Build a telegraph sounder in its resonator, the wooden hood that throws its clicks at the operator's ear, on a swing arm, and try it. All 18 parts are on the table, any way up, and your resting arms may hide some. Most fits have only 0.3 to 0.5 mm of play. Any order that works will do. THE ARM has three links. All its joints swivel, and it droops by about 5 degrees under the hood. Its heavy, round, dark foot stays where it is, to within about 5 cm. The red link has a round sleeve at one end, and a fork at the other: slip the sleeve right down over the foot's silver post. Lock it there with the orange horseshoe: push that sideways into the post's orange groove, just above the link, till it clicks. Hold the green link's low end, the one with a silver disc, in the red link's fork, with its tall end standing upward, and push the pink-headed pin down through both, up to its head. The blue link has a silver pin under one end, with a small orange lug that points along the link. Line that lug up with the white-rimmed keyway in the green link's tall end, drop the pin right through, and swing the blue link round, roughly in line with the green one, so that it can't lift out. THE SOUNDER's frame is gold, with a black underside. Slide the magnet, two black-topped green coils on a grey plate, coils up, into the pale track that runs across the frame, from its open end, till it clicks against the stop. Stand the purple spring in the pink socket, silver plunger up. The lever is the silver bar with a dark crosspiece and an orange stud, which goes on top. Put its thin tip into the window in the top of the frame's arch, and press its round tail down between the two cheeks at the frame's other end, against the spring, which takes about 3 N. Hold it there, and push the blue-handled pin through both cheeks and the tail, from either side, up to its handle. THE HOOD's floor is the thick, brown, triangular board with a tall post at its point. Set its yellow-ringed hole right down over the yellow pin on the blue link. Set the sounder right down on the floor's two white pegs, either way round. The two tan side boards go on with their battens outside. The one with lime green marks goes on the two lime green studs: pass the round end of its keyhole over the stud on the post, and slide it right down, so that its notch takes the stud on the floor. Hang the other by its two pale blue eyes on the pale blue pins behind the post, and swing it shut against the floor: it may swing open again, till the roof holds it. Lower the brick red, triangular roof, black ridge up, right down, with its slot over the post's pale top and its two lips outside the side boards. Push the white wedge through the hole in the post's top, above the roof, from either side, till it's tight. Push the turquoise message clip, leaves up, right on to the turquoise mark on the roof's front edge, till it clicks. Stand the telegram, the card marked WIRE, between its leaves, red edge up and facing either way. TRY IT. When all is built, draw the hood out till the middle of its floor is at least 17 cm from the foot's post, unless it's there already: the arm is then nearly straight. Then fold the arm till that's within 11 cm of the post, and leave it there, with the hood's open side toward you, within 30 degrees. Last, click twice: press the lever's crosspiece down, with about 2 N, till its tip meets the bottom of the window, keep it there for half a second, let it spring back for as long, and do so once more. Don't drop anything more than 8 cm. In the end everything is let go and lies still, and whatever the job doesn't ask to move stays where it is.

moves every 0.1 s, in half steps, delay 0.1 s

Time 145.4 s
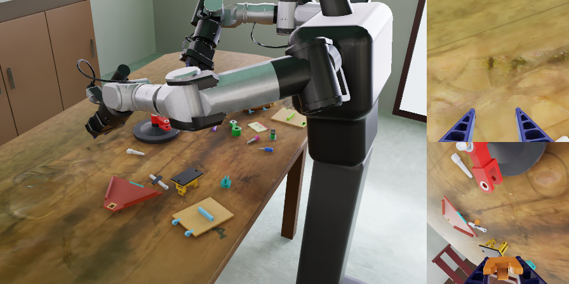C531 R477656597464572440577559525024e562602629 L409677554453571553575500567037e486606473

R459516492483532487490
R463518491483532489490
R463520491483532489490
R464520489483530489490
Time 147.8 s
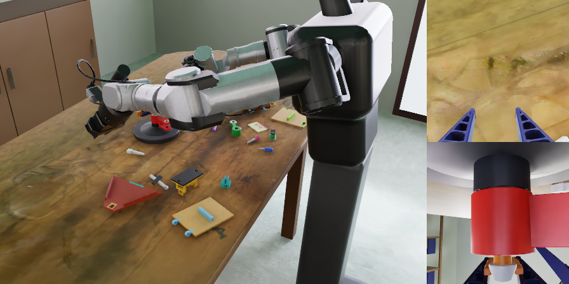C531 R437675587424552460549503413024e555622611 L409677554453571553575500567037e486606473

R503514505494508498490
R501510504494508498490
R501506502
R501502504
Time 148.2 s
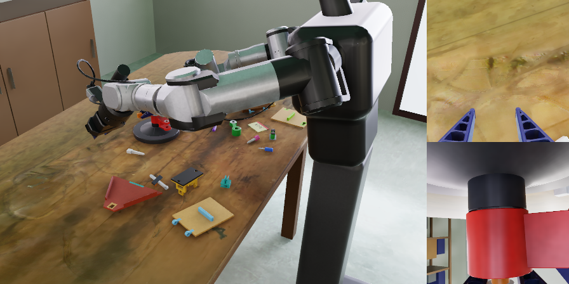C531 R437677587423551462545500411024e556624610 L409677554453571553575500567037e486606473

hold
R501500504
R501500504
R501500504
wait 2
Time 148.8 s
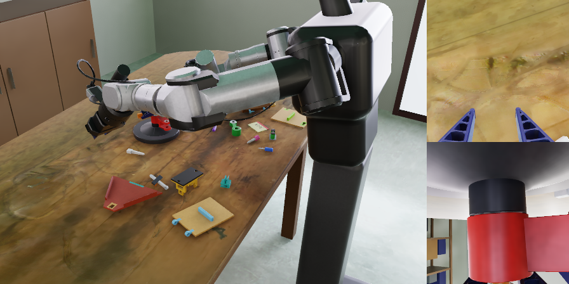C531 R437678587423551462545500411024e556624611 L409677554453571553575500567037e485605472

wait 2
L525488516505498489500
L548474529511496478500
L547468531510496480500
L545468530510496480500
L553468532509496478500
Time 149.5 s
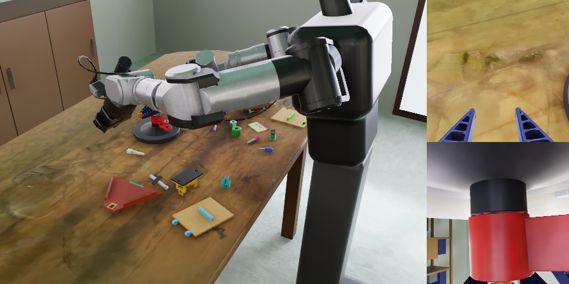C531 R437678587423551462545500410024e556624611 L419672559462573556571483569037e485603471

L545468530508496479500
L547468531508496479500
L552468530509494476500
L547470531508496479500
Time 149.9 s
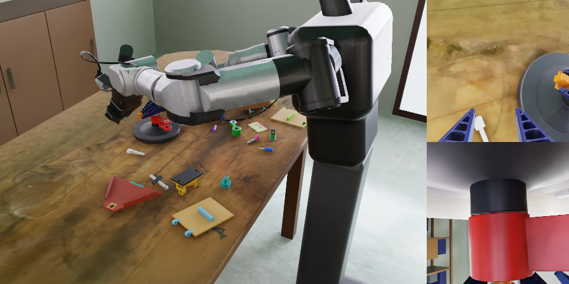C531 R437678587423551462545500410024e556624611 L429666565473575560563467570037e485601471

L546470528506496479500
L550468529505496476500
L545470530506496481500
L527482521503498490500e500506506
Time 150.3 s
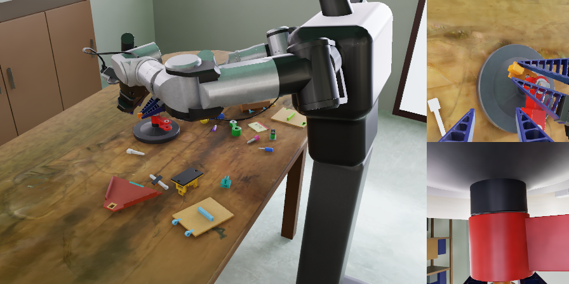C531 R437678587423551462545500410024e556624611 L438660570482576562555455571037e484599473

L523488515501500490500e500508506
L526488516503498488500
L523486513503498490500
L519486512502498492500
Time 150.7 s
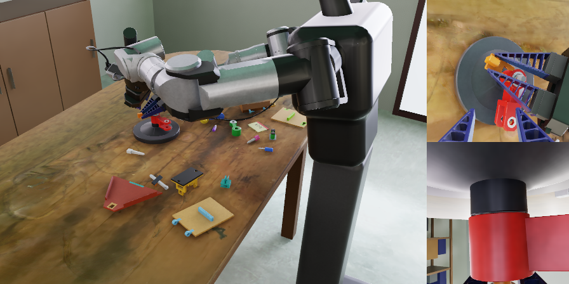C531 R437678587423551462545500410024e556624611 L443658573487576563551450570037e484599474

L514488510502498492500
L514492508500500494500
L512492510500500494500
L514492510502498494500
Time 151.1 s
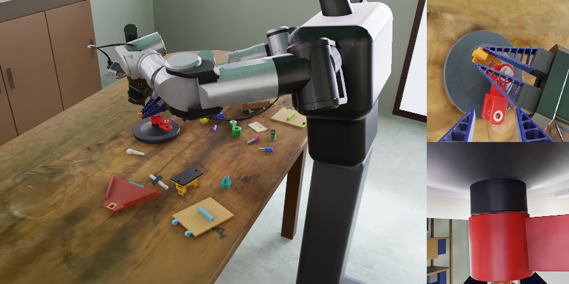C531 R437678587423551462545500410024e556624611 L446656575490577563547448571037e484599474

L512492508502498494500
L508494507
L503496503
hold
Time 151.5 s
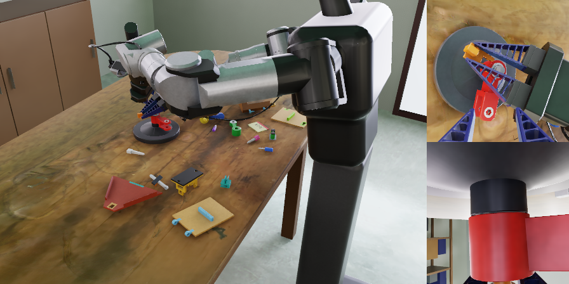C531 R437678587423551462545500410024e556624611 L447655576491576564545446571037e484599475

hold
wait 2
R504496501503498503490
R510494503507496506490
R513498506505496504490
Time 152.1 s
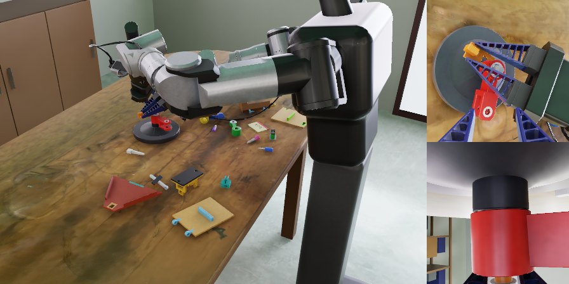C531 R438677588422550462545503411024e557624612 L448655576491576564545446571037e484598475

R513502504
R513502504
R516502503
R515502505
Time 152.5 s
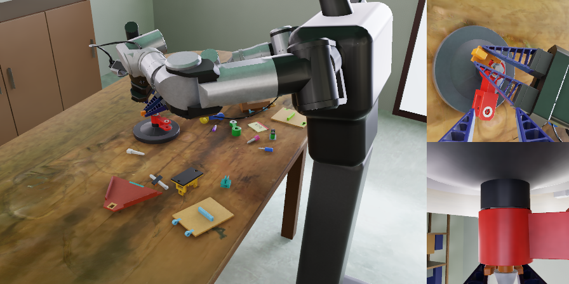C531 R440676589422550462546504411024e560624615 L448655576491576564545446571037e484598475

R515504506
R500500500
R500500500500500500490
hold
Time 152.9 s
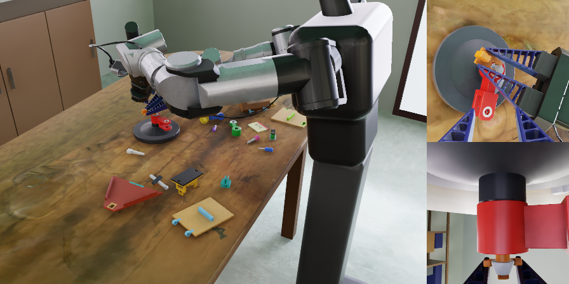C531 R441675589422549462546504411024e561624617 L448655576491576564545446571037e484598475

hold
hold
hold
R505502504
R509502505
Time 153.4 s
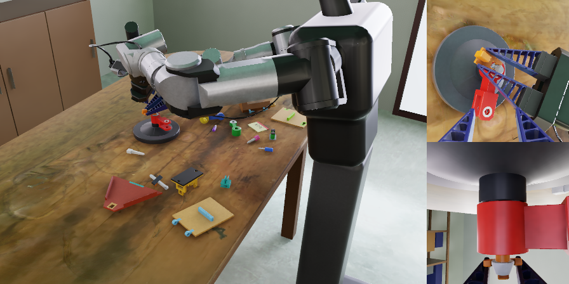C531 R441675589422549462546505411024e562624617 L448655576491576564545446571037e484598475

R512504508
R514508508
R516512509
R516516509
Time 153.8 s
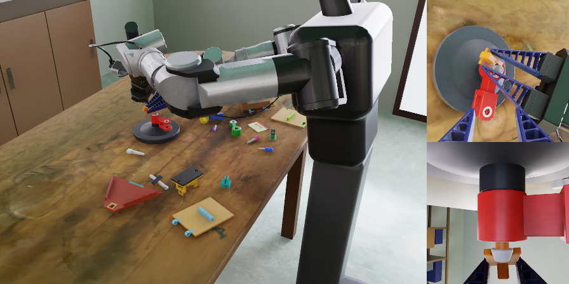C531 R442673590421547461546505411024e563624619 L448655576491576564545446571037e484598475

R518518510
R519520512
R519522512
R517522511
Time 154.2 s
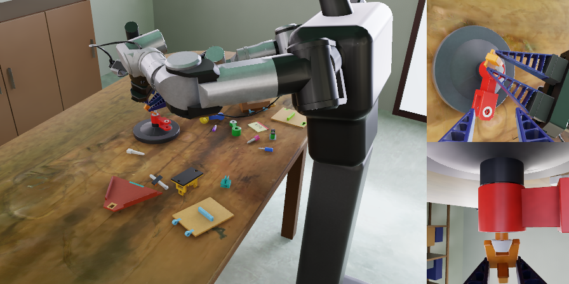C531 R443672590421547461546505411024e565624620 L448655576491576564545446571037e484598475

R517522511
R516520511501500496490
R514520510
R512522510
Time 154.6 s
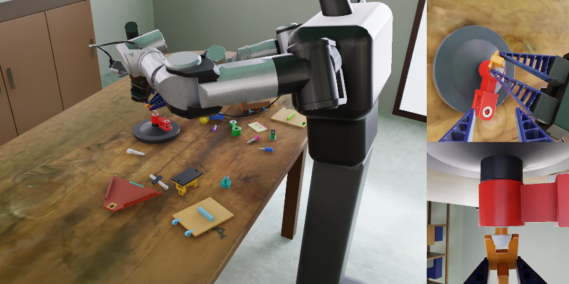C531 R444671591420546461546505412024e565624621 L448655576491576564545446571037e484598475

R512522510
R512522510
R512522510
R512522510
R512524510
R512524510
R506524508502500492490
R499524504501500490490
R495524503501502490490
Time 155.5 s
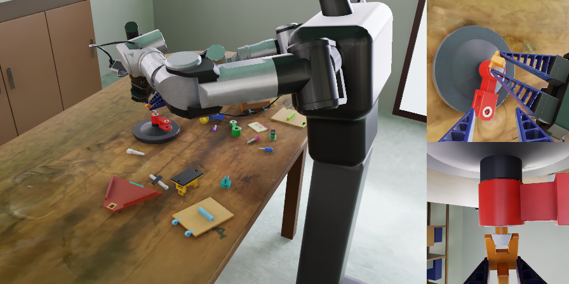C531 R443672590422548460547503412024e564623620 L448655576491576564545446571037e484598475

R493520502501502490490
R492518500507500483490
R492522498512500474490
R495524496515498471490
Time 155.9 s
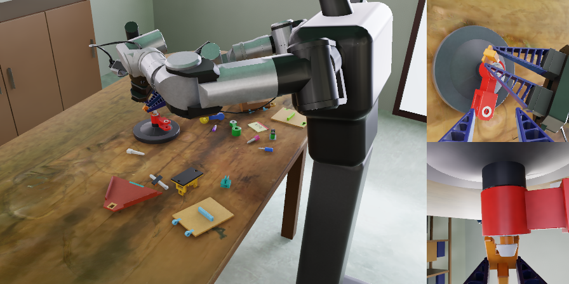C531 R441674590427558463545500411024e559618618 L448655576491576564545446571037e484598475

R497526495516498474490
R501520498511498484490
R502518499508498488490
R502522499509500484490
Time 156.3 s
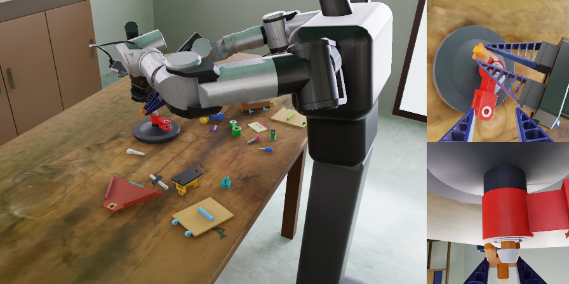C531 R440676590435569467546500411024e552612614 L448655576491576564545446571037e484598475

R502520499508498488490
R502520499504498493490
R504524499502500494490
R504520499
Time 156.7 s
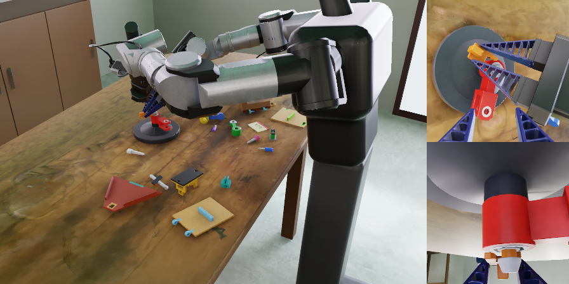C531 R439679590439573469546501411024e548610610 L448655576491576564545446571037e484598475

R504514499
R504510499
R506510500
R506510500
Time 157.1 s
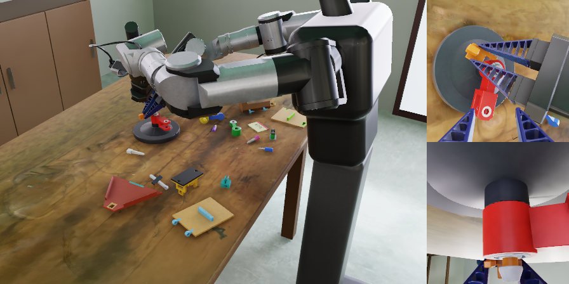C531 R439679590439573469546501411024e548611609 L448655576491576564545446571037e484598475

R506510500
R504510499
R504510499
R506508500
R506508500
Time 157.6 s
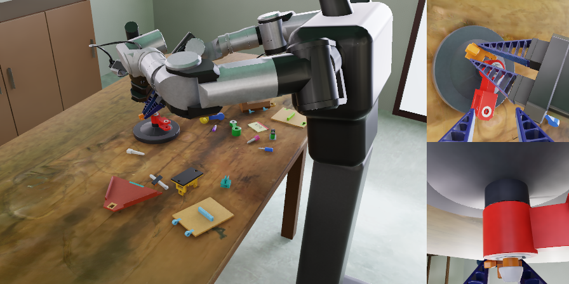C531 R439679590440573469546501411024e548611608 L448655576491576564545446571037e484598475

R504508499
R504508499
R504508499
R509502498498500506490
R511496499494500513490
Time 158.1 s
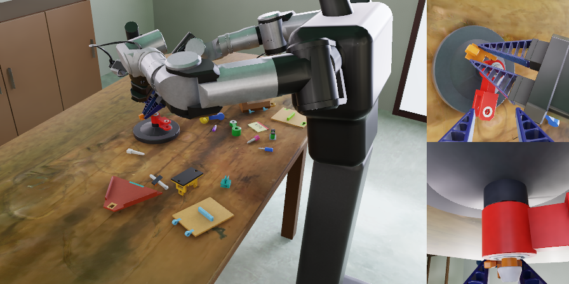C531 R440679590438572469546501411024e550612611 L448655576491576564545446571037e484598475

R514494496489500516490
R511490493489500517490
R506492493493500510490
R501496496
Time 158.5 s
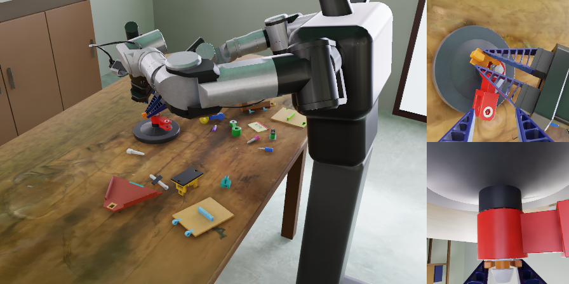C531 R442678589431564465546500411024e555615617 L448655576491576564545446571037e484598475

R499496498
R499496498
R499496498
hold
hold
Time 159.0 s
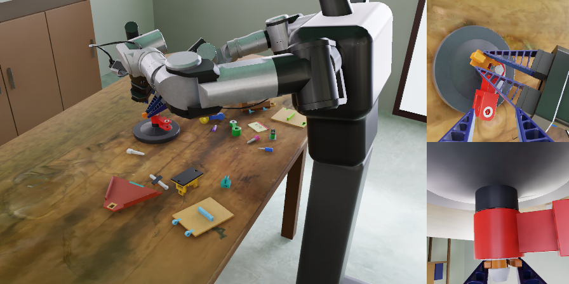C531 R442678589431563465546500411024e556615617 L448655576491576564545446571037e484598475

R501498502
R505500506
R507500506
R509500505
R511500505
R511500505
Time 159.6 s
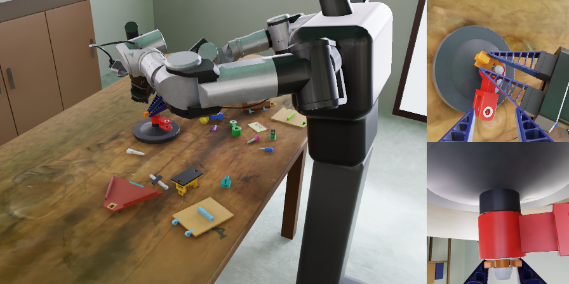C531 R444678591431563465546500411024e558615619 L448655576491576564545446571037e484598475

R508500502
R504500501
R504500501
R504500501
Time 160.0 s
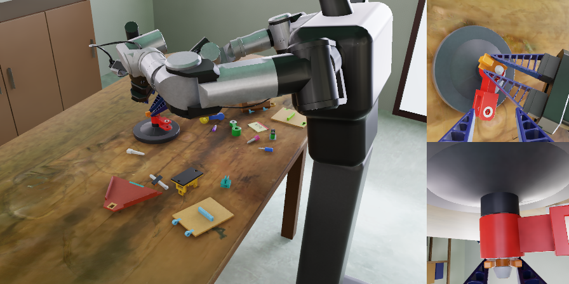C531 R445678591431563465546500411024e559615620 L448655576491576564545446571037e484598475

R504500501
R500500500
hold
hold
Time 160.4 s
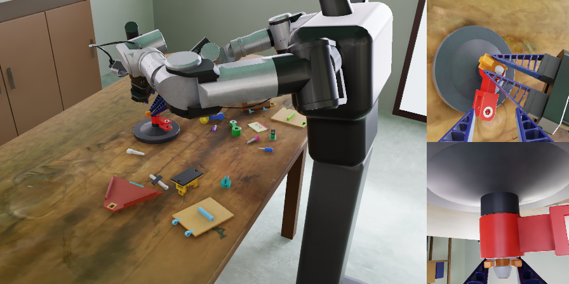C531 R445678591431563465546500411024e559615620 L448655576491576564545446571037e484598475

hold
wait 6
R500500500500500500514
R500500500500500500513
R500500500500500500510
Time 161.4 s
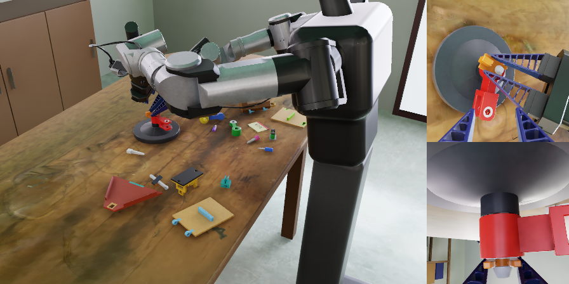C531 R445678591431563464546500411035e559615621 L448655576491576564545446571037e484598475

hold
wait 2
R512488508
R527476514
R531476522 L526512504500508506500
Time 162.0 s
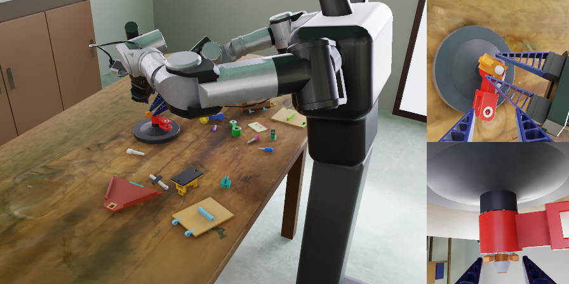C531 R447675593431563465545500411035e561613623 L448655576491576564545446571037e484599474

R530482517 L554524508500516515500
R529486521 L569534506499520516500
R519496514 L543522502500512508500
R520500523 L543522502500510508500
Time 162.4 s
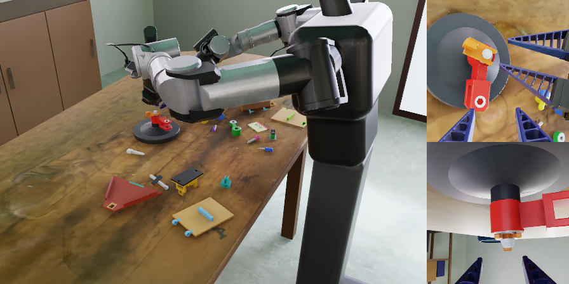C531 R452672597431563465546500411035e567610630 L458659578492576565558450565037e485600471

R530500538 L553524503500514515500
R535502552 L572532505498520514500
R521502529 L541520502500512508500
R508502507 L543520502499512510505
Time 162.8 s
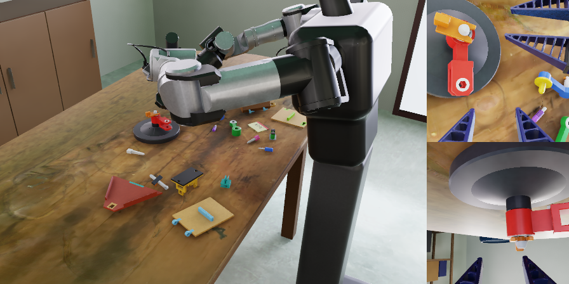C531 R458672605431563465546500411035e571611632 L469664579491575566568456559037e485602470

L553526505500516515505
L571532507500520515500e504528499
L545522503500510508500e504524499
L547520504500510508500
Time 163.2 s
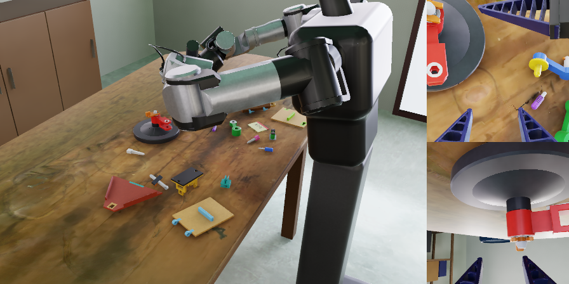C531 R458672605431563464546500411035e572611633 L479669580491574567578464551041e486605470

L555524506500516515500
L575534506498520514500
L545522503498512508500
L545522503500512508500
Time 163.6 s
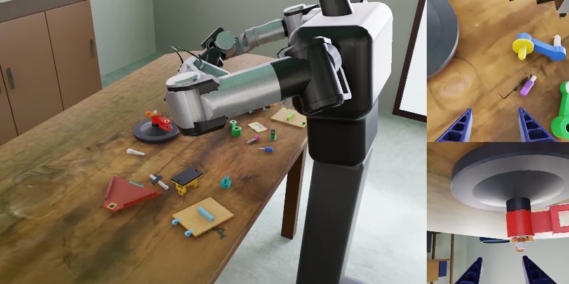C531 R458672605431563464546500411035e572611633 L490673582491573568586471543041e487609472

L553526503500514515500
L576534504498518514500
L545520503498512508500
L545522503498510508506
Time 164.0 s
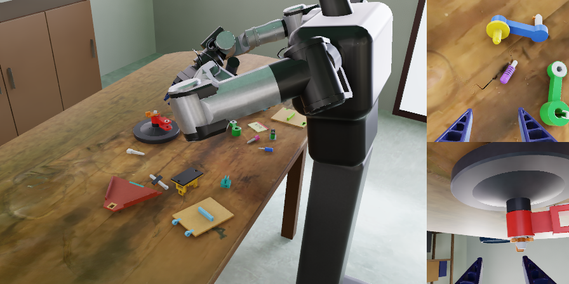C531 R458672605431563464546500411035e572611633 L500678583491572568592480534041e488615475

L553526505499514516506e516542517
L572532505498518514500e520546518
L544522500500510508500
L535518502500508506500
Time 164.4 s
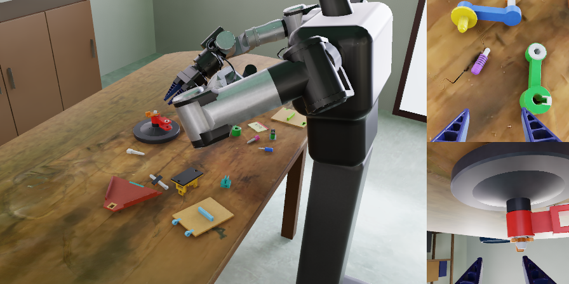C531 R458672605431563464546500411035e572611633 L510682584490571569596490525047e491621478

L533518501498508508500
L535516500498510508500
L525514499500508506500
L521512500499506504500
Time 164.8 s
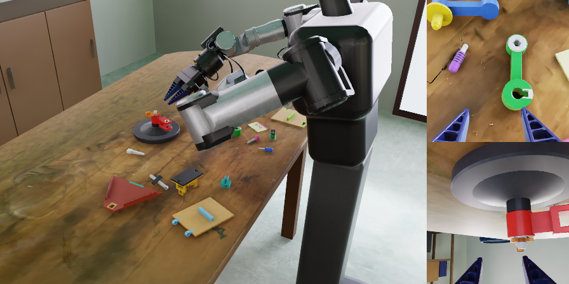C531 R458672605431563464546500411035e572611633 L516685585489571570598495520047e492624481

L519510499499504504500
L515508500
L515510498499504502500
L515508500499504504500
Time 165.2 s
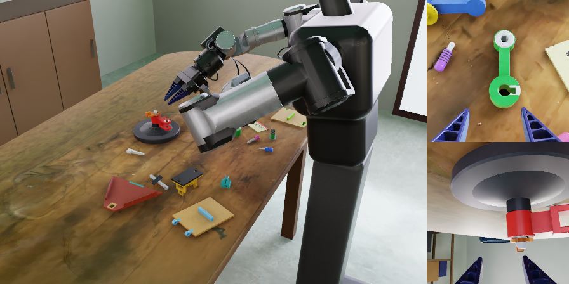C531 R458672605431563464546500411035e572611633 L519686585489571570599498517047e493626482

L515508500499504504500
L511506499
L503504497
hold
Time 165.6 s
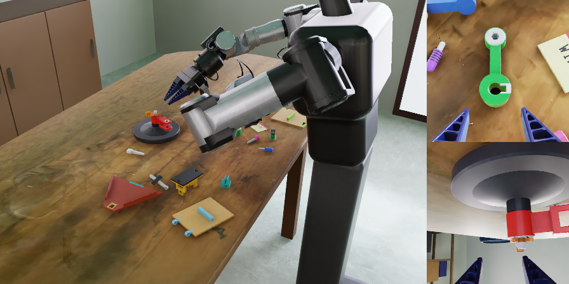C531 R458672605431563464546500411035e572611633 L521687586490571570599499515047e494627483

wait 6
L497514510
L494524519502502501500
L497522518
L498518514
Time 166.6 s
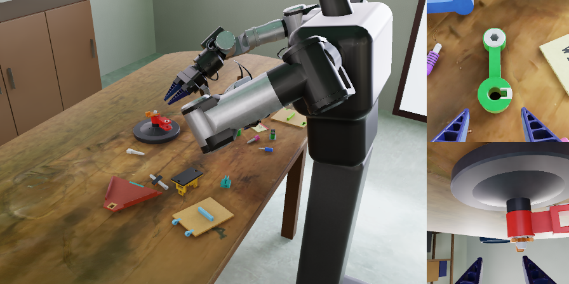C531 R458672605431563464546500411035e572611633 L520690588490570571599500514047e495628484

L500516515
L498514512
L499510510
L501508511
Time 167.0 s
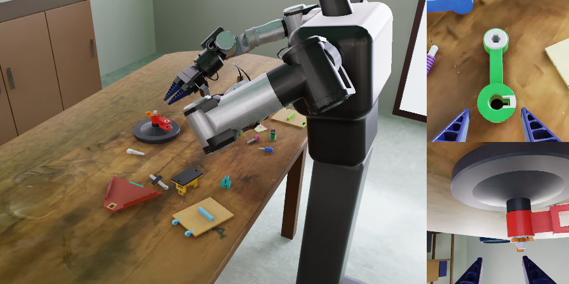C531 R458672605431563464546500411035e572611633 L520693590490570570599500514047e496630486

L501510511
L498510512
L500508508
L501504504
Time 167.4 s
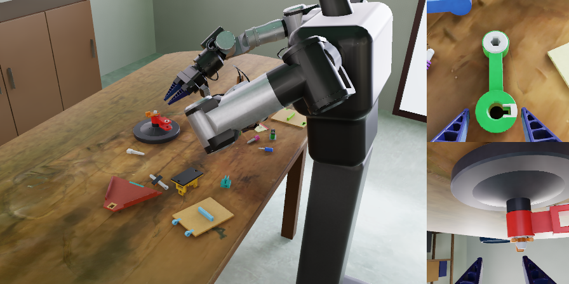C531 R458672605431563464546500411035e572611633 L519695592490570570599500515047e497630487

hold
L501500502500502500460
L501500502500502500460
L501498502500500500468
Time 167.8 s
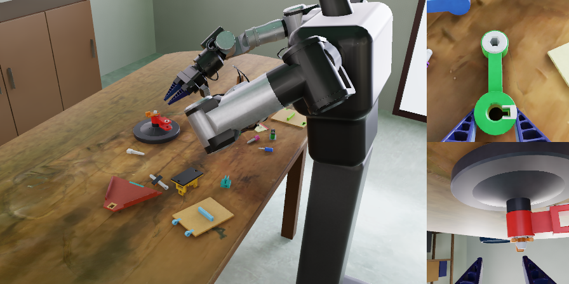C531 R458672605431563464546500411035e572611633 L520695592490570571599500514032e497630487

L500498500500500500470
L500500500500500500469
L500500500500500500469
L500500500
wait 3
L500476500
L500452500
